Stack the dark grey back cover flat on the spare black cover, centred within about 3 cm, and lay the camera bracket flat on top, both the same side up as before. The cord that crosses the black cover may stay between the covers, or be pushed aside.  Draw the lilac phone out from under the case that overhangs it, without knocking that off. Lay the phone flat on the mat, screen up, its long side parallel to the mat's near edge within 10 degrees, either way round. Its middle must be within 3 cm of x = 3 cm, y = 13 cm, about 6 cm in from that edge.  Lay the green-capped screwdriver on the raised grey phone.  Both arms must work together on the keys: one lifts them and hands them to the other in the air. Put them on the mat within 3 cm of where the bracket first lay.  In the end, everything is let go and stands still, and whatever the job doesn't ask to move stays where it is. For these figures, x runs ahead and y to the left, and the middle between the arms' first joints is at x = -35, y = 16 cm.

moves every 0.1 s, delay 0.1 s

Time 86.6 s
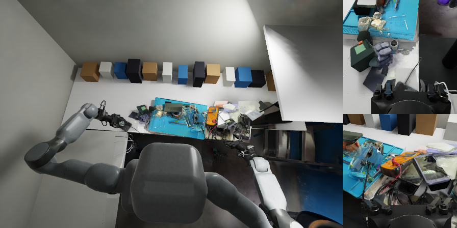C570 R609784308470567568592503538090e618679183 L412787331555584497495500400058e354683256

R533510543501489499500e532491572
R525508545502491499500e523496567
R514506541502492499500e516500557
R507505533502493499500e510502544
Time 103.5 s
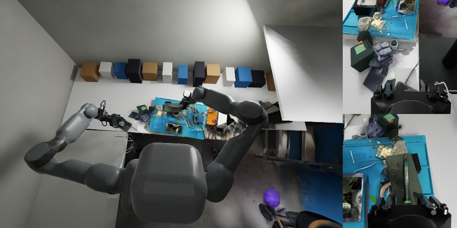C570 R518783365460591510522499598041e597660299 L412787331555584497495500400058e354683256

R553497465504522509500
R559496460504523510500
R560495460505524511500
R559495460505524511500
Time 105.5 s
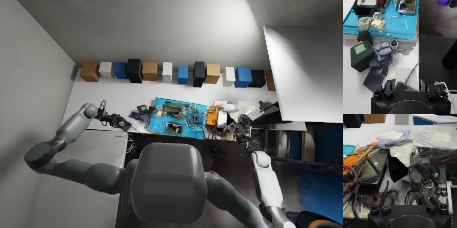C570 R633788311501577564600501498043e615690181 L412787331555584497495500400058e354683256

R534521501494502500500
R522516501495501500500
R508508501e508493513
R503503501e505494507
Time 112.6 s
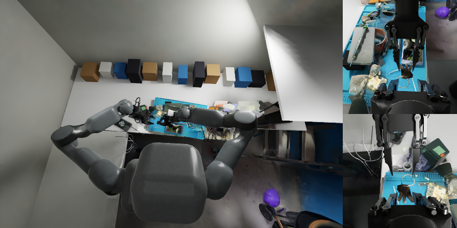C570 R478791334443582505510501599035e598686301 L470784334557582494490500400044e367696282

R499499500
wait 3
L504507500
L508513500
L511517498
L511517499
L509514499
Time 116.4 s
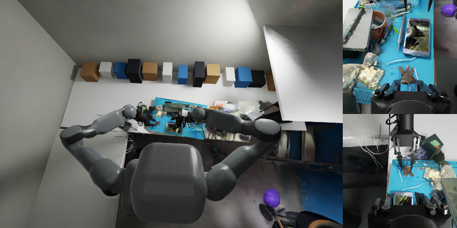C570 R503778328443582504508501600045e616673283 L472803335558582497495499400032e371703284

R548487492 L500505500
R531491494
R520494496
R508497497
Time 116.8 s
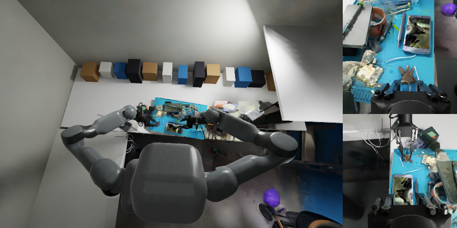C570 R519774325443582505509501600045e625671268 L472805335558582497495499400032e371704284

R503499499
hold
R499501498
R499501498
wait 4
L500500501500500500514
L500500500500500500513
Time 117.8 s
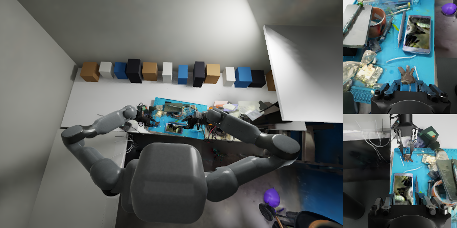C570 R520773325443582505510501600045e626671265 L472805335558582497495499400032e371704284

L500500500500500500511
hold
hold
hold
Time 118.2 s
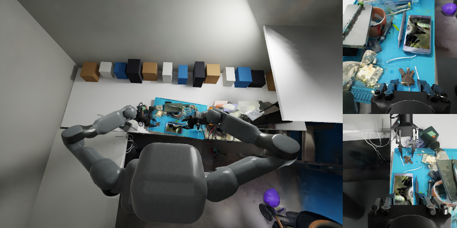C570 R520773325443582505510501600045e626671265 L472805335558582497495499400043e371704284

hold
L499490500
L498480500
L493472501
L488471499
L475469496
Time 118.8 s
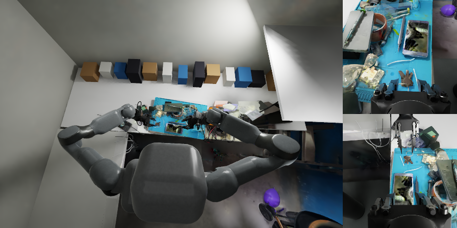C570 R520773325443582505510501600045e626671265 L470798334557582497495499400043e368701282

L465466495
L463467496
L468469496e484487471
L478478497e490493479
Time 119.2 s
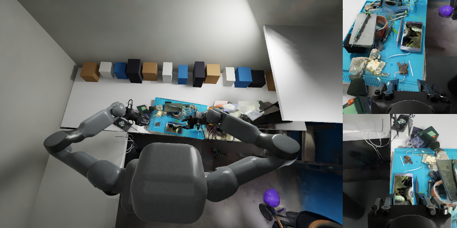C570 R520773325443582505510501600045e626671265 L457785332557582496495499400043e361693273

L486486499
L494494497
L498497500
hold
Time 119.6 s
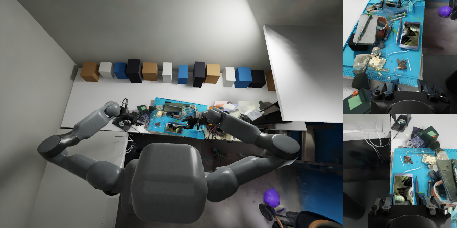C570 R520773325443582505510501600045e626671265 L452781332557582497495499400043e359691268

hold
hold
hold
hold
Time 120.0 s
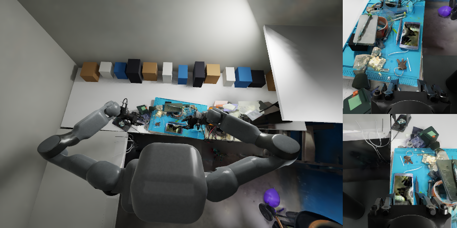C570 R520773325443582505510501600045e626671265 L452781332557582497495499400043e359691268

hold
hold
hold
hold
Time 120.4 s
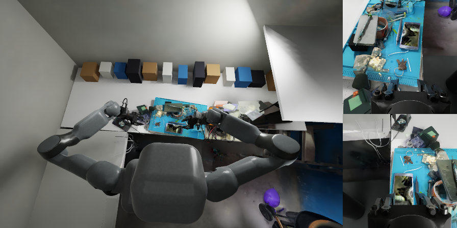C570 R520773325443582505510501600045e626671265 L452781332558582497495499400043e359691268

hold
hold
hold
hold
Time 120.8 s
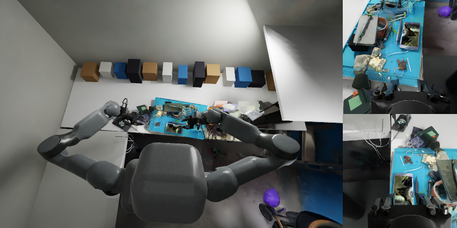C570 R520773325443582505510501600045e626671265 L452780332558582497495499400043e359691268

done
